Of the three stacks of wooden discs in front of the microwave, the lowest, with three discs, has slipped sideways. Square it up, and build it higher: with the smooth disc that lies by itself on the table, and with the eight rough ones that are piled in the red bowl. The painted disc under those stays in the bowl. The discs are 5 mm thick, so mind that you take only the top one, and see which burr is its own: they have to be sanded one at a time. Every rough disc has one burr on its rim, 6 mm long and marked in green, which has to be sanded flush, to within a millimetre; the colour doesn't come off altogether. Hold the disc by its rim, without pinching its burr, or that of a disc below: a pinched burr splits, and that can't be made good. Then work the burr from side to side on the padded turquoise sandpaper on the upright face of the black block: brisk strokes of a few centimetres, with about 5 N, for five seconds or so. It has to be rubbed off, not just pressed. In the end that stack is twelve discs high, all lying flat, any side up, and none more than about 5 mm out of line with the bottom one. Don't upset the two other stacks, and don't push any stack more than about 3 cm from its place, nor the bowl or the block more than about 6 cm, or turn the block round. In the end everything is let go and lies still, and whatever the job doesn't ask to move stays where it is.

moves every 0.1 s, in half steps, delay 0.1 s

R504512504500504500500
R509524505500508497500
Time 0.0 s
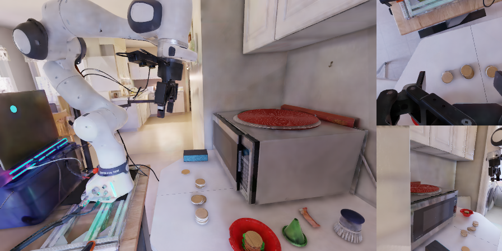C516 R480523375481598500517503598088e379455409

R522560515500518494500
R535590524500528492500
R545626536500540492500
R551650542500546492500
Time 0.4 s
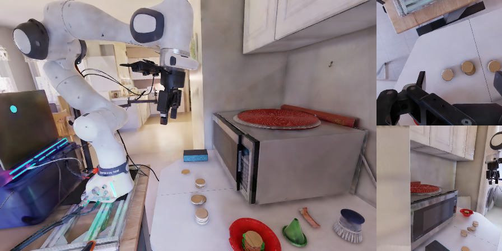C516 R483531377484599501525503597088e380454409

R556664543498552490500
R557670541497554489500
R556670540497554489500
R556668540497554489500
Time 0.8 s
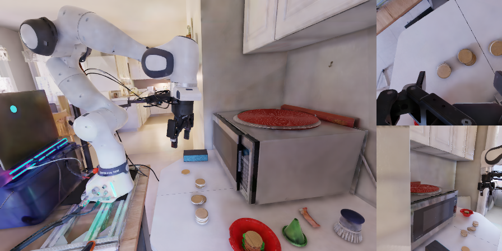C516 R492554384490599503547502588088e387452409

R557668539495556490500
R557668539495556490500
R558670537495556493500
R557674536496554496500
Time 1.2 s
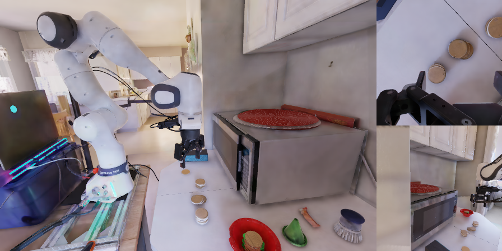C516 R500579390498600502569500572088e404449408

R549674529497554497500
R542676522500552500500
R529658510501540501500
R523638502500528503500
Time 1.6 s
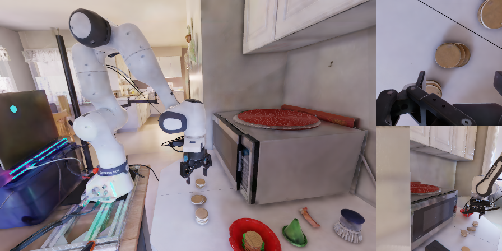C516 R506603396501600500585499553088e429451406

R521600498500516503500
R520572496500510500500
R517540496
R514518497
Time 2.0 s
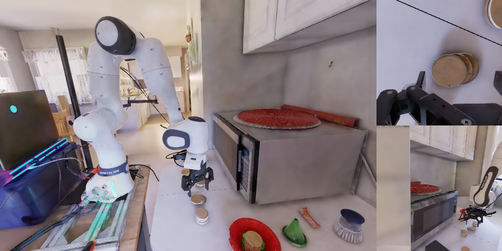C516 R507618396500600500589500546088e446457404

R511506497
R511500497
R508500497
R508500497
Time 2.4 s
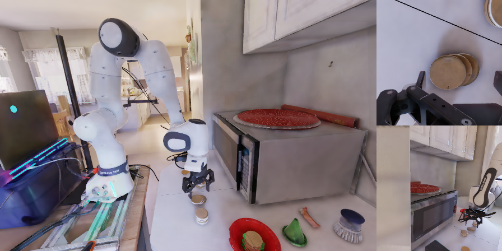C516 R507619396500600500589500545088e449458403

R506500497
R503502497
hold
hold
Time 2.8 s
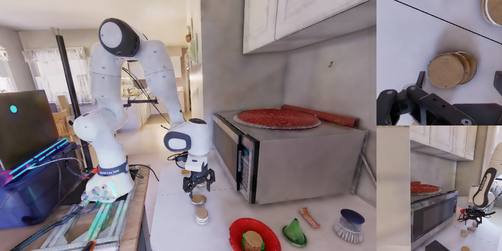C516 R508619396501600500590499544088e449458403

hold
hold
hold
hold
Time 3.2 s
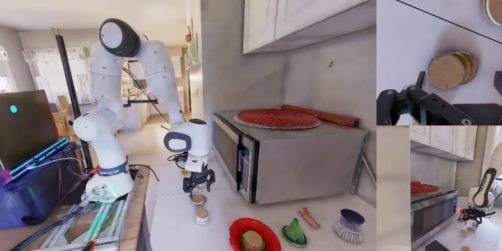C516 R508620396501600500590500544088e450458403

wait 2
R499504499
R497510497
R497512497
R496516496
R496518496
R496514496
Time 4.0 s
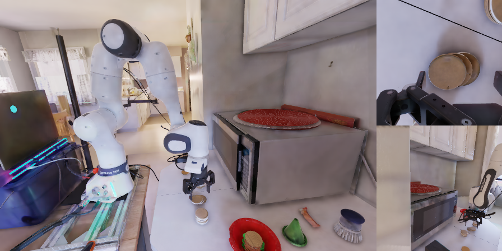C516 R508621395501600500590499544088e451459403

R497516497
R499518499
R500514500
R501516499
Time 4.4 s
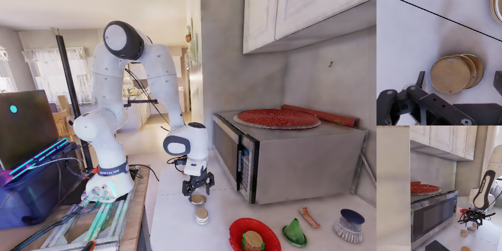C516 R507623395501600500590499544088e453460403

R501516499
R501514499
R501512499
R501512499
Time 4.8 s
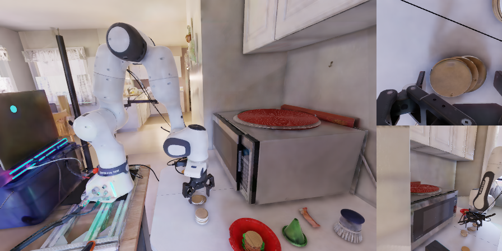C516 R507625395501600500590500544088e455462402

R501510499
R500508500
R500506500
R500504500
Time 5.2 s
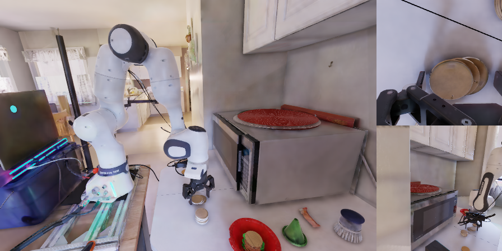C516 R507627395501600500590500544088e456463402

R500504500
R500504500
R500504500
R500506500
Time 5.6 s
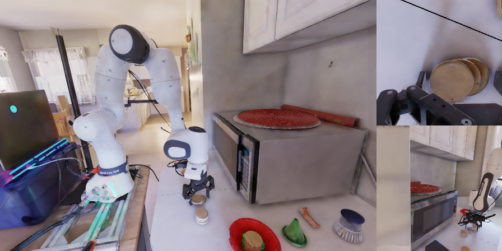C516 R507627395501600500590500544088e457463402

R500506500
R500506500
R500508500
R500508500
R500510500
R500512500
R500512500
R500500500
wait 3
R503494503e496496502
R510484507e487490505
R513478509e482488508
R509480508e482488508
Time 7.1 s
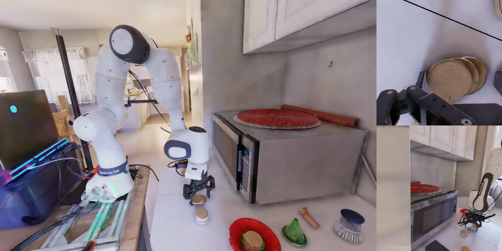C516 R508627395501600500590499544088e457463402

R502482510
R496484510
R493484510
R493484510
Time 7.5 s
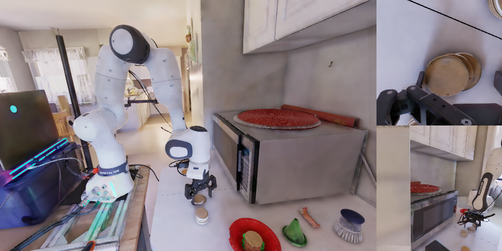C516 R510627395502600500590498544088e457463402

R495484509
R496488507
R496492504
R494498500
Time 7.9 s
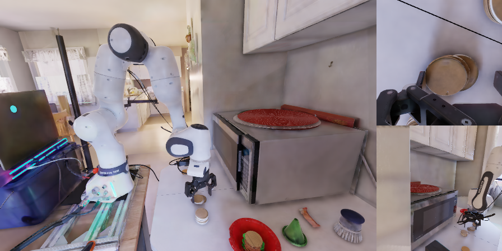C516 R510625396501600500589500545088e455462403

R493502499
R494502500
hold
hold
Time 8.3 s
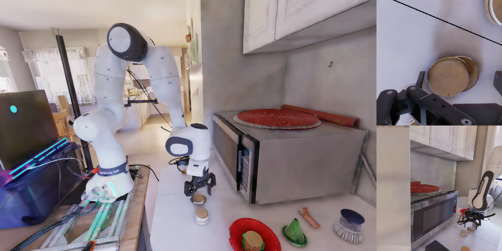C516 R509625396500600500590500545088e455461403

hold
R501500499500498500460
R503500500500498500460
R503500500500498500460
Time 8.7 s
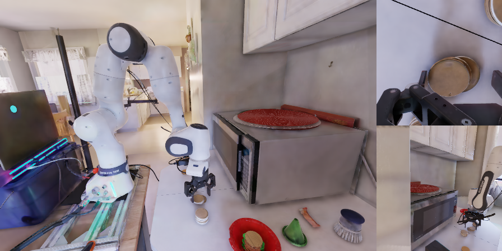C516 R509625396500600500590500544078e455461403

R501500499500498500462
R501500499500498500472
R501500499500498500482
R501502499500498500484
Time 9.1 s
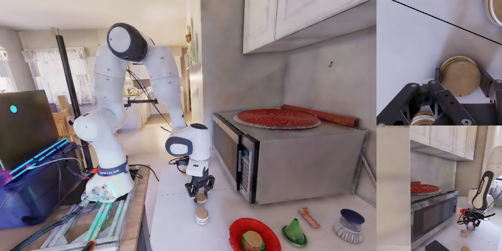C516 R509625396500600500590500544051e455461403

R501502499500498500484
R501502499500498500484
hold
hold
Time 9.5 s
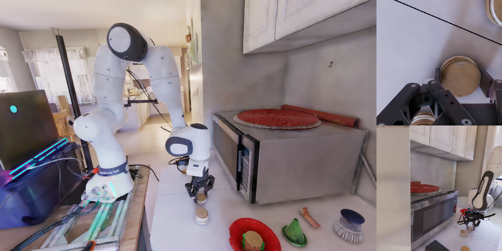C516 R509625396500600500589500545051e455461403

hold
hold
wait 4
R501500499500502500517
R501500499500502500517
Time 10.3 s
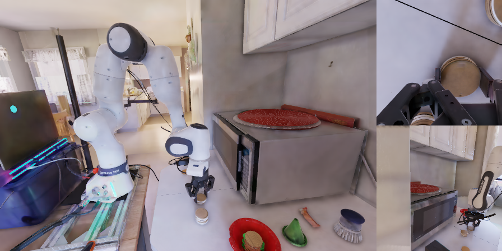C516 R509625396500600500589500545051e455461403

R501500499500502500517
R501500501500500500508
R500488500
R500476500
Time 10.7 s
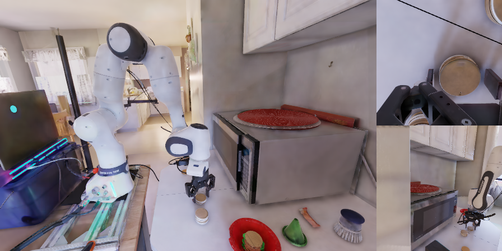C516 R509625396500600500589500545068e454461403

R498438509
R492402517
R476396565
R455404614
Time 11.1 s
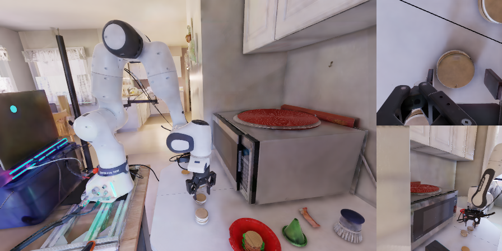C516 R510619396500600500589500545068e450458404

R435436657
R421464677
R417482676
R420490670
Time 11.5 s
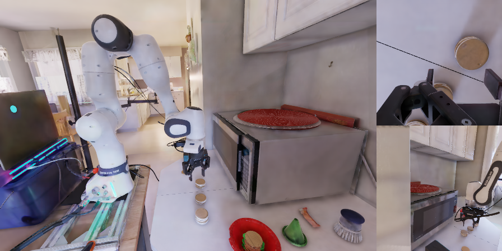C516 R505610418500600500588500547068e437453411

R428494659
R436498653
R449518621
R460538591
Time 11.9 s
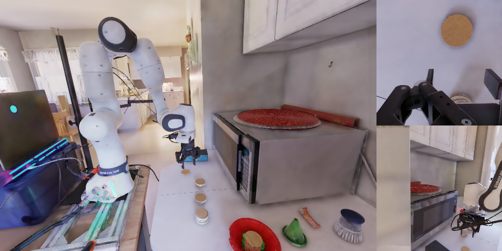C516 R495610443500600500589500546068e434452417

R477548552
R487554526
R496542513
R502528507
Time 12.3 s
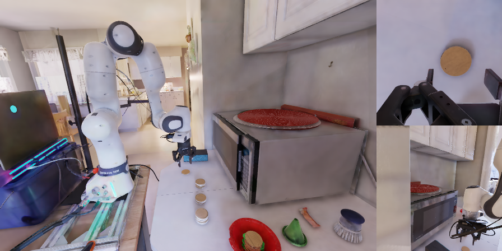C516 R490614452500600499589500546068e437453420

R503516508
R505510510
R502506510
R500506508
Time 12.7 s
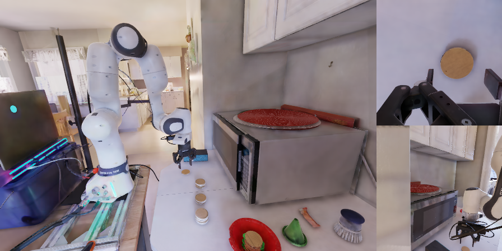C516 R491616452500600500589501545068e440455420

R499506507
R499506504
R501504501
hold
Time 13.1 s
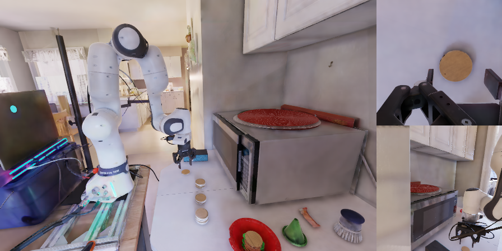C516 R490617453500600500589500545068e441455421

hold
hold
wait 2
R500514500e517508505
R500544500e549526518
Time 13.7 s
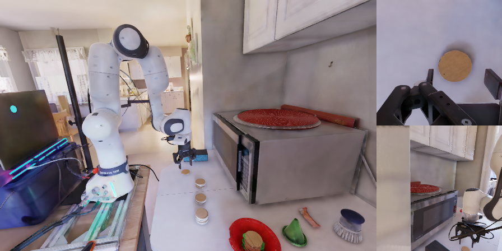C516 R491617453500600500589500545068e443456421

R497560500e565536524
R496554502e558532523
R497538503
R502518504
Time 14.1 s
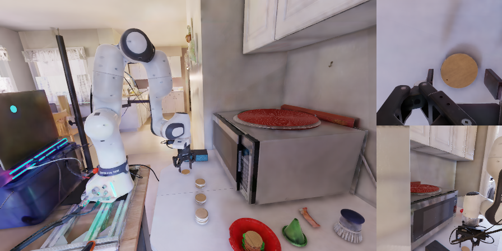C516 R490623452501600500589500545068e448459423

R504506504
R503500503
hold
hold
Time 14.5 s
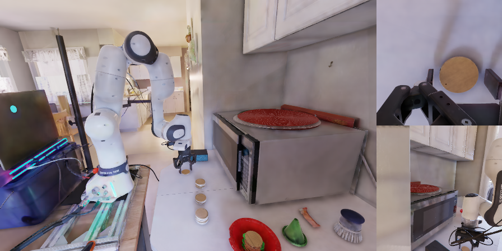C516 R491625452500600500589500545068e450460424

hold
hold
R499498499500500500467
R499500499500500500467
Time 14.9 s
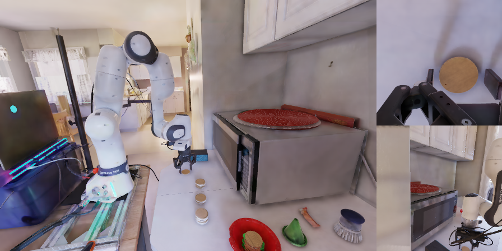C516 R491625453500600500589500545066e450460424

R499498499500500500471
R499498499500500500481
R499500499500500500485
R499500499500500500485
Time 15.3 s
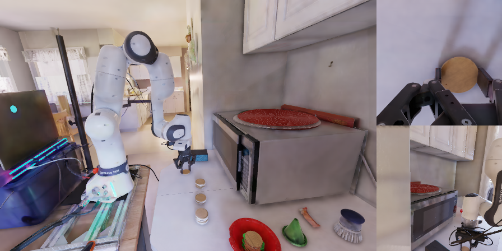C516 R491625453500600500589500545050e450460424

R499500499500500500485
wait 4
R499484499
R499470499
R506434476500494500490
R512402451500488500490
R529408394497480500490
R542428345497474500490
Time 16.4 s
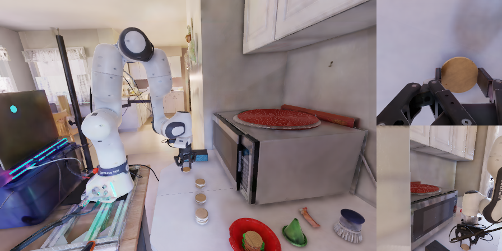C516 R493619451500600501588499548050e446457420

R543456314497472500490
R543478308497470503490
R543490314499470504490
R545494321499470504490
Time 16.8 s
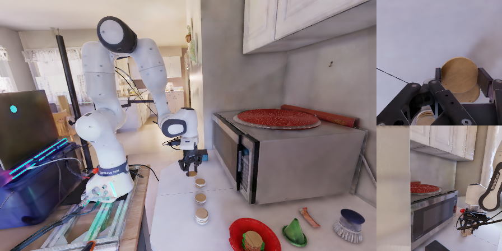C516 R501612424502600500581499559050e438453411

R544498348502474504490
R544502372502476504490
R533520416503482506490
R525536449503486506490
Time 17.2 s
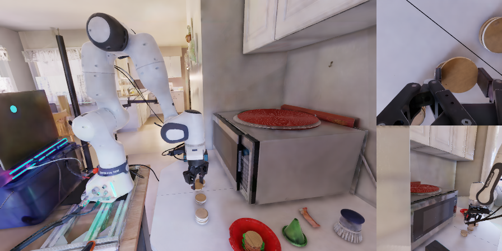C516 R506611400503600499573499568050e439454405

R515544478503490506490
R512544492502492504490
R511536497503494503490
R513530498
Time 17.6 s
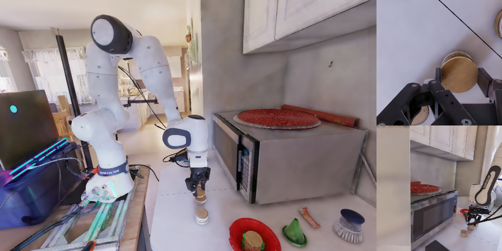C516 R507616396501600499571500571050e445456402

R513520498
R514516497
R513510495
R513506495
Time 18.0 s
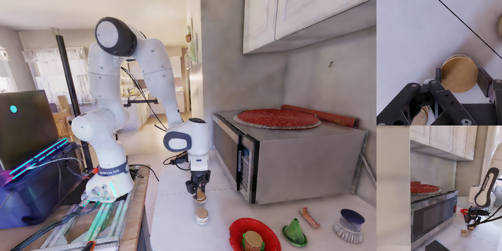C516 R507619396500600500571500571050e448458401

R511504497
R511504497
R511504497
R508504497
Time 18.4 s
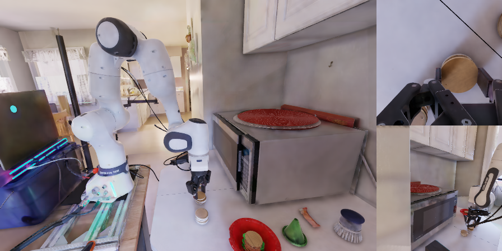C516 R508619396500600500570500571050e449458401

R506504497
R503502497
hold
hold
